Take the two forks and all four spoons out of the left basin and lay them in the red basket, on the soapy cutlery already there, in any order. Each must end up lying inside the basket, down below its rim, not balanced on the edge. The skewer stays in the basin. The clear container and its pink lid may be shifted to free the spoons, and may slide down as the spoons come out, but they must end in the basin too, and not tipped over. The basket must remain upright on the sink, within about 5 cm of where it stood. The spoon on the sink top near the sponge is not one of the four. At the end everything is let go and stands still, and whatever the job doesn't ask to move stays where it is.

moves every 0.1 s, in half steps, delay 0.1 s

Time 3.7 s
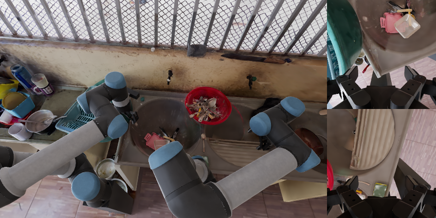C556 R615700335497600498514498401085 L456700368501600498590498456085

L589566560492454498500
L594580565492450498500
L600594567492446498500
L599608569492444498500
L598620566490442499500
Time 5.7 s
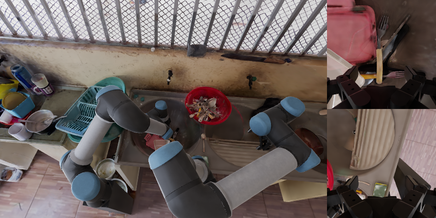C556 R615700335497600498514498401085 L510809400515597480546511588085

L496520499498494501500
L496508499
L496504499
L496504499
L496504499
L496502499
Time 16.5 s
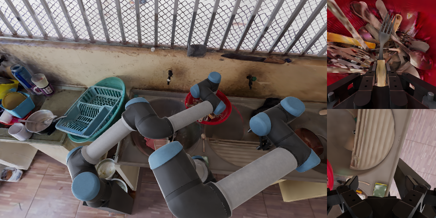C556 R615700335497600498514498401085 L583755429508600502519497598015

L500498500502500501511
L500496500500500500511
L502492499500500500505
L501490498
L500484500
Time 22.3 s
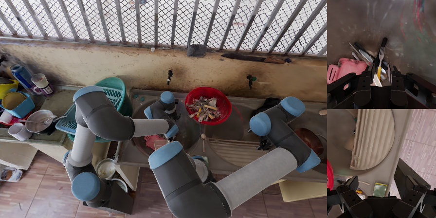C556 R615700335497600498514498401085 L521778405513599505595489470026

L491716502504550522500
L485670494502538517500
L488608492501526511500
L495548496501512504500
L502512499
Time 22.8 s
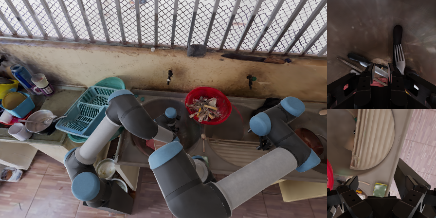C556 R615700335497600498514498401085 L517813405503600504584500445026

L504500501
L504500501
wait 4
L502510499
L504520499
L506528500500502500500
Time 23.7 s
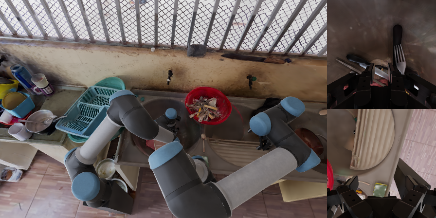C556 R615700335497600498514498401085 L518814405503600504583500445026

L506526500
L506526500
L504526501
L502522501
L502514501
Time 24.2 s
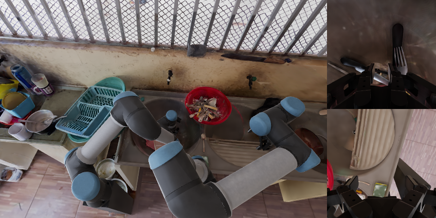C556 R615700335497600498514498401085 L519820405503600504583500444026

L505506497
L507502496
L513500491
L518500488
L523500485
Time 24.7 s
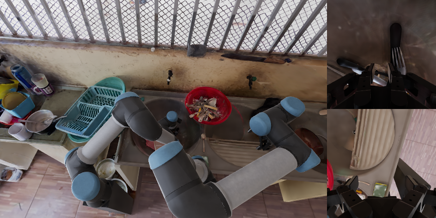C556 R615700335497600498514498401085 L521821404503600504583500444026

L523502485
L521502485
L521502485
L515500492
L510502501
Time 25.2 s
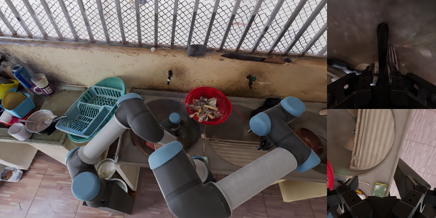C556 R615700335497600498514498401085 L526821401503600504583500444026

L506502510
L508504515
L508504517
L509506519
L507506519
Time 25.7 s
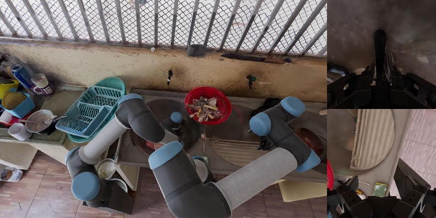C556 R615700335497600498514498401085 L528822403503600504583500444026

L509506519
L506504514
L504502509
L500502506
L500502506
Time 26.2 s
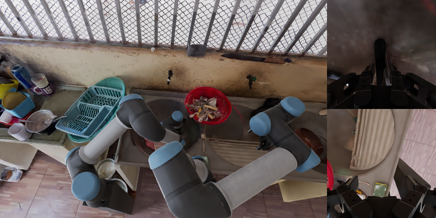C556 R615700335497600498514498401085 L530822406503600504583500444026

L499502504500502500474
L498500501500502500474
L498500501500500500475
L498500501500498500484
L498500501500500500484
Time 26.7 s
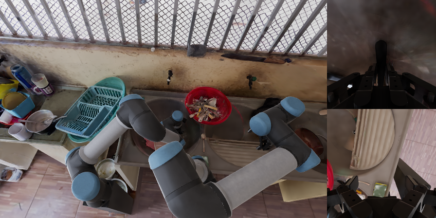C556 R615700335497600498514498401085 L530822407503600504583500444016

L498500499500500500484
hold
hold
hold
hold
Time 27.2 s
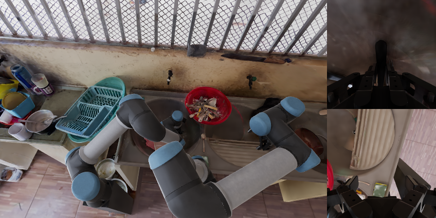C556 R615700335497600498514498401085 L530823407503600504583500444016

L501496504
L502492507503500497490
L505484514508500494490
L508476517510500492490
L511472522510500492490
L513472520510500492490
L513474522510498494490
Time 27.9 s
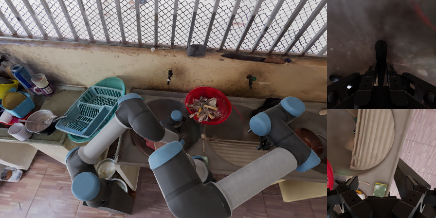C556 R615700335497600498514498401085 L531819410508599511583500444016

L513474520510498494490
L513474520508498494490
L515472521508498494490
L511470520504494495490
L510468517502490494490
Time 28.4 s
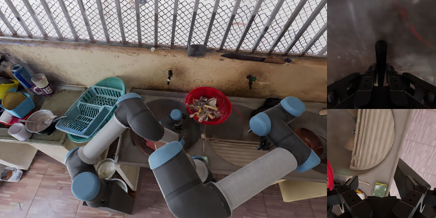C556 R615700335497600498514498401085 L533814414511598517584500446016

L508466517500488494490
L508466517499490496490
L505466514497482495490
L502468509496474493490
L499472504494466492490
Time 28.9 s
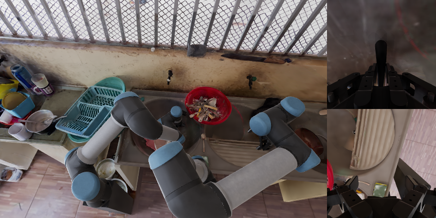C556 R615700335497600498514498401085 L533808417512598516590496457016

L496476501494466492490
L494476500493466494490
L494476500496466493490
L498482501497478495490
L500490500499490498490
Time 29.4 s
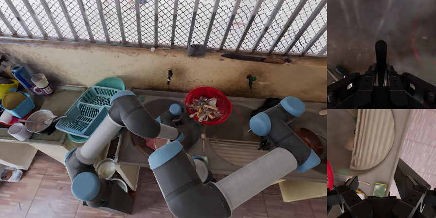C556 R615700335497600498514498401085 L532804417513598515598490482016

L502494501
L503494503
L503494503
L503494503
L502496501
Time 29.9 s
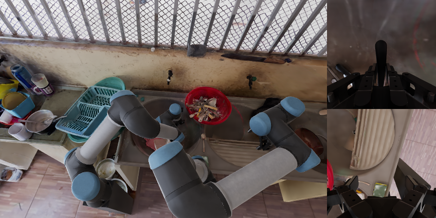C556 R615700335497600498514498401085 L532804417513598515598490482016

hold
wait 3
L499490496496496499490
L491464481488486497490
L480426459475472493490
L465392437463456492490
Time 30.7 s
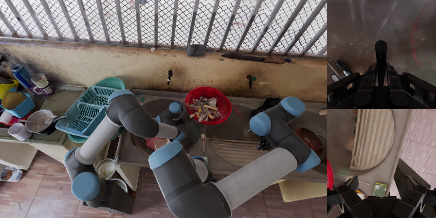C556 R615700335497600498514498401085 L531798414514599509599487490016

L453368421452446493490
L444356408449442497490
L441358405449442498490
L442372410454446500490
L450396424462456502490
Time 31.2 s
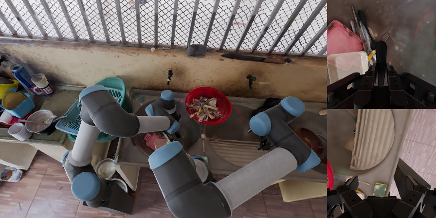C556 R615700335497600498514498401085 L519767394520596479592489538016

L467434447475472501490
L484472477489488501490
L493496494
L496504499
L499504498
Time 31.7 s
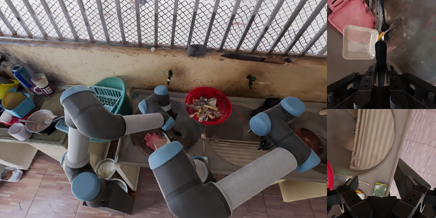C556 R615700335497600498514498401085 L515758388523593472587494550016

L499504498
hold
L514476508505498504490
L549408526518492511490
L588316541533484515490
L604248539544476514490
L589236524545474508490
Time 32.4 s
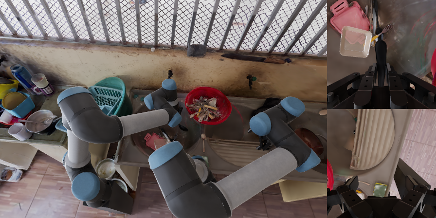C556 R615700335497600498514498401085 L527732393516598489583492556016

L556300509534480503490
L525398501517492498490
L506472500
hold
hold
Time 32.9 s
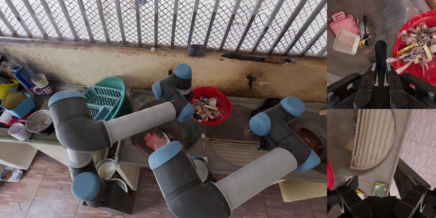C556 R615700335497600498514498401085 L534707394516599505578484561016

hold
L507500506500496500490
L522504518498490501490
L546512537495480503490
L568522556493470502490
L584536571493460502490
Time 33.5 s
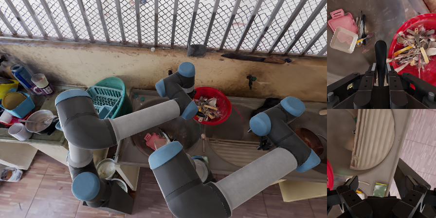C556 R615700335497600498514498401085 L541708400515599505571486569016

L591550583491454504490
L596566590490450506490
L595578592490448506490
L588590588490446506490
L577600583490446506490
